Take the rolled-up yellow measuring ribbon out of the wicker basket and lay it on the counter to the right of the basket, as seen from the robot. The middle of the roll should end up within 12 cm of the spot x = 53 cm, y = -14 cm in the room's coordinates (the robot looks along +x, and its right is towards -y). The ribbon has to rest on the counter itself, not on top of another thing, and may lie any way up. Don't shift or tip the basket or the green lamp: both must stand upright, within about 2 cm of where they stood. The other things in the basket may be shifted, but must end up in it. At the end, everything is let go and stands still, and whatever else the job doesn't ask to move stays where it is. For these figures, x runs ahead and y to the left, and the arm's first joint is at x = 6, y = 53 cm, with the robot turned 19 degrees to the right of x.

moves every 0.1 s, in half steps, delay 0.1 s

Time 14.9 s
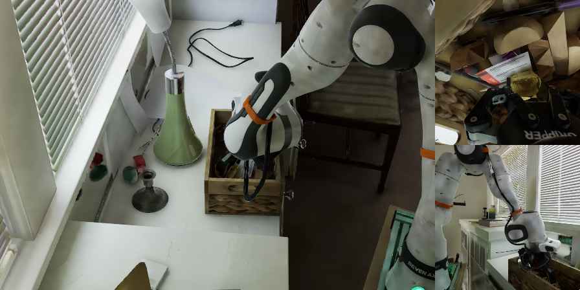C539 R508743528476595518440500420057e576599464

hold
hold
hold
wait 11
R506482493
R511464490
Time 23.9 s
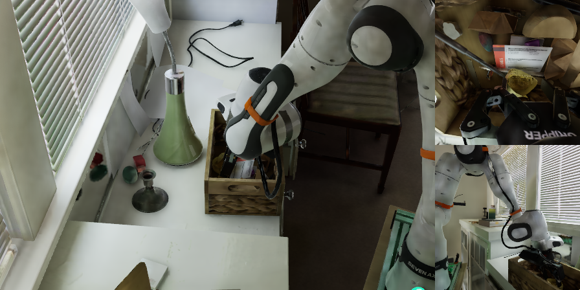C539 R506742530478595520480515403061e576599464

R486516513502500499460
R487516511502500499460
R487516511502500499460
R487516511502500499460
R489516512
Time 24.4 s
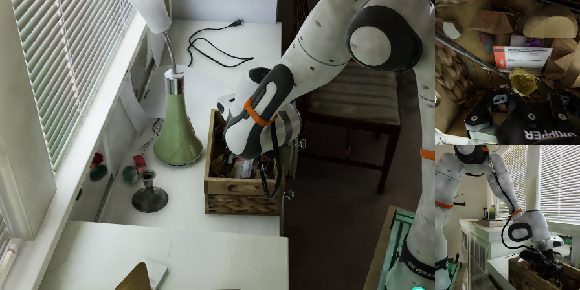C539 R506742531477595520480516403054e575600464

R489516510
R492516508
R494516507
R495516505
R497516503
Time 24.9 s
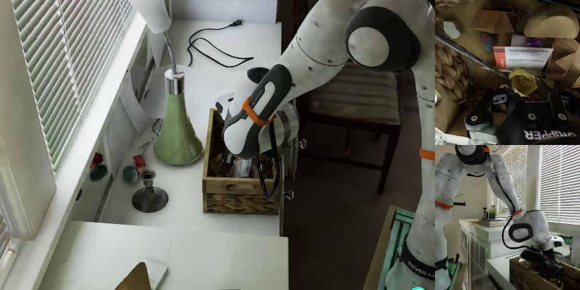C539 R505742532477595521480516403054e575600465

R497516503
R497516503
R497516503
R497516503
R497516503
R497516503
R497516503500500498519
R497516503500500498519
R497516503500500498519
R497512503500500498511
R498504501
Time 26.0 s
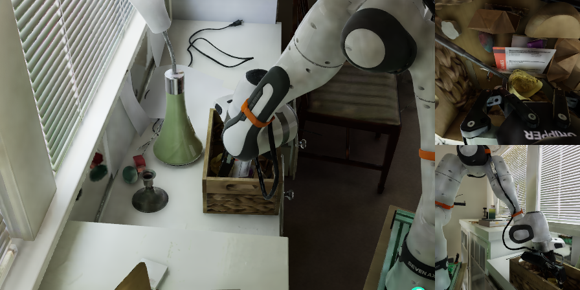C539 R505744532478595521480516403073e573601465

R498496500
R500492498
R502490499
R505492497
R505492497
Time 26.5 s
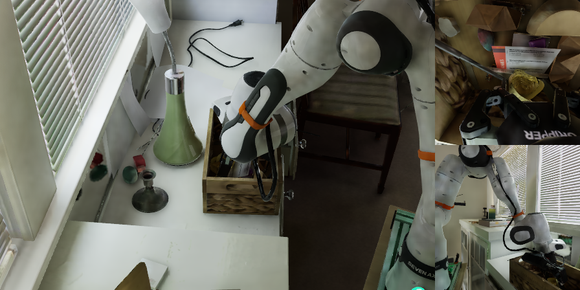C539 R504745532478595521481517403073e572602465

R503492497
R503492495
R503494495
R503496495
R506498493
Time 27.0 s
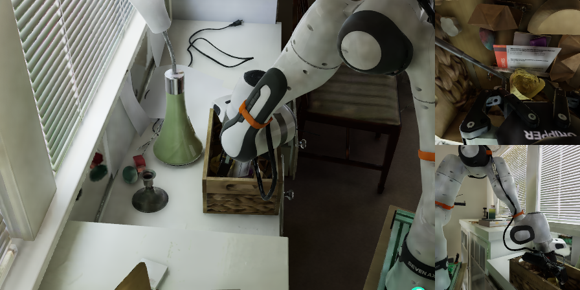C539 R504744533478595521480517403073e572602465

R506500493
R505500495
R503500497
hold
hold
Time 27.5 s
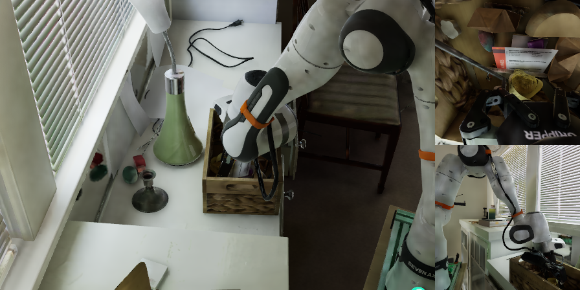C539 R505744532478595521480517403073e573601465

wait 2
R496502501
R492504500
R487504501
R485504501
R487504503500500500490
R488504505500500500490
R490504508500500500493
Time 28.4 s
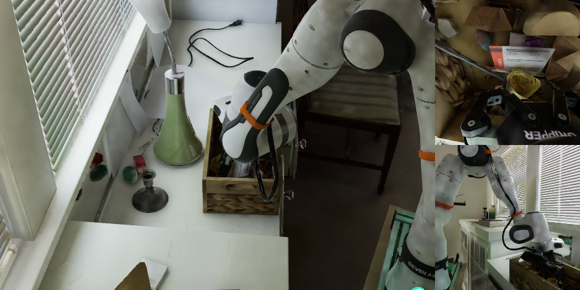C539 R504744531478595521480516403062e573601465

R490504508
R490504508
R492506506
R494506507
R497508505
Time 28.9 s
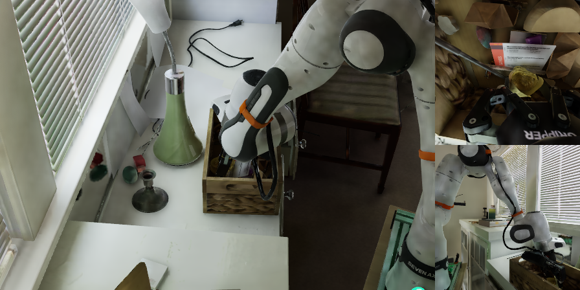C539 R503743532478595521480516403062e573601465

R499508504
R499508504
R500504502
hold
hold
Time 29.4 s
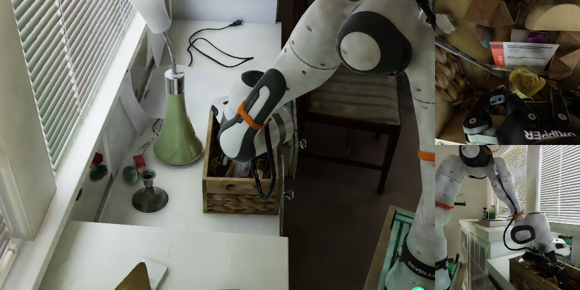C539 R503744532478595521480516403062e572602465

hold
hold
R502500500500500500493
R502500500500500500493
hold
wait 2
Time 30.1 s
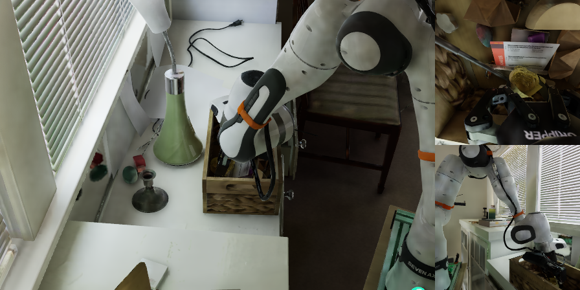C539 R503744532478595521480516403056e572602465

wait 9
R502496499
R505492497
R505486495
R506480493
R508472492
R508464485
R507458481
R503454478
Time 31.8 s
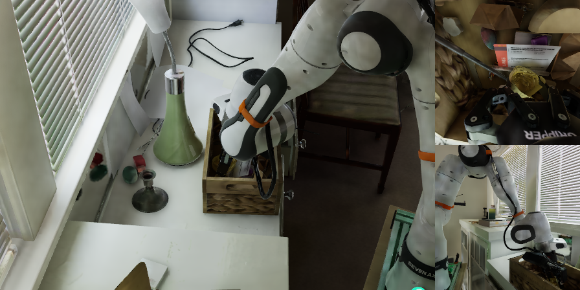C539 R504743533479595521479517404056e573601464

R503458478
R503462480
R502470482
R500476482
R500480484
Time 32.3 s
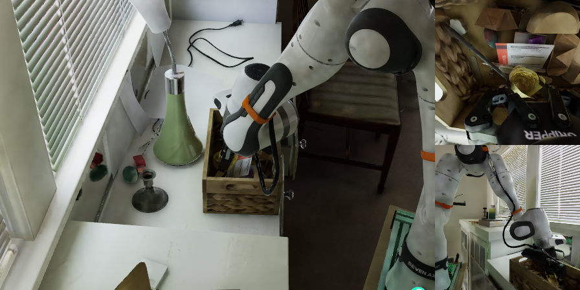C539 R505739533478595521480517404056e575599463

R498482483
R498482485
R498482485
R499482487
R500486490
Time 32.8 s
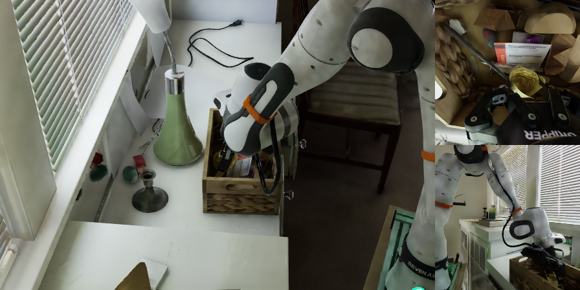C539 R504738531478595521480517403056e576599462

R501492496
hold
hold
R500506502
R500504502
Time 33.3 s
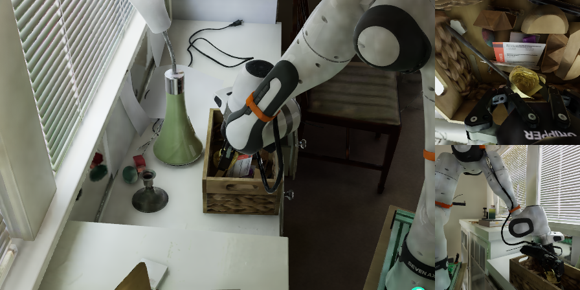C539 R505737530478595520480516403056e577597461

R497504503
R497504503
R497504503
R497504503
R497504503
R497504503
R497504503
R497504503
R497502503
R497502503
R495500503
R497500503
R497500503
hold
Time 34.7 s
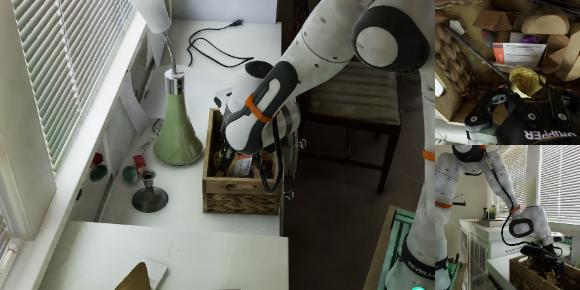C539 R505737530478595520480516403056e577598461

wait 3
R505484497500500502494
R507468496499502504494
R516440494497502505494
R524414494495504505490
R538386497490506506490
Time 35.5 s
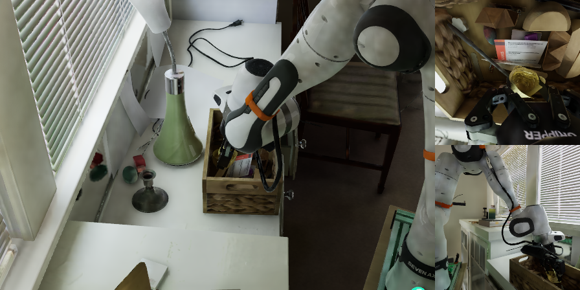C539 R504733532477595521479517404056e580596460

R550370496486506505490
R552374496486506505490
R551388494486504505490
R546414491489502503490
R540438489491502502490
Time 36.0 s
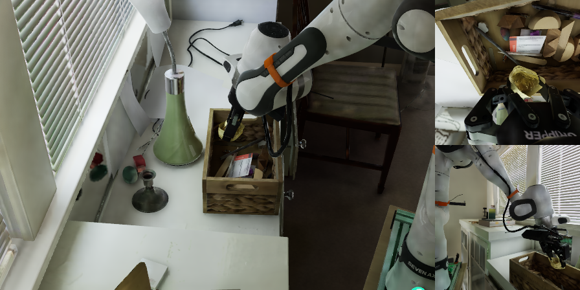C539 R509713536474595518475511404056e593590456

R531464485494500500490
R523482483494500500490
R519494480
R517496480
R517496482
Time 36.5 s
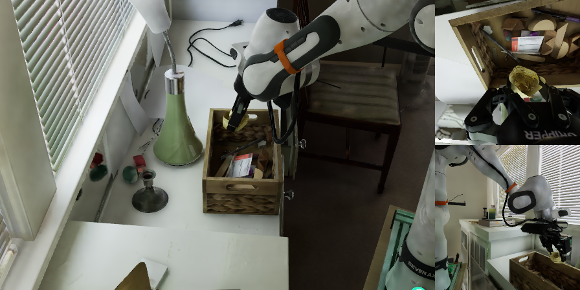C539 R511709537473595517475510404056e599589455

R515494481
R512494484
R509492488
R506494493
R503498497
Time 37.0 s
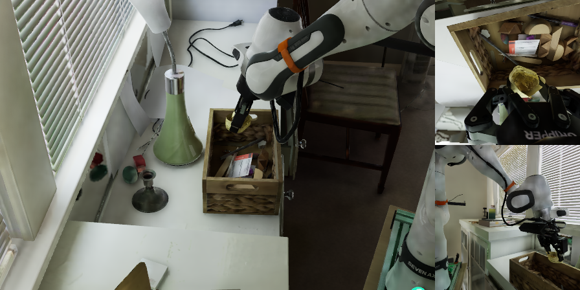C539 R513708535474595515475508404056e601588454

hold
R498504501
R496504501
R495502503
R495502503
R495502503
R495502503
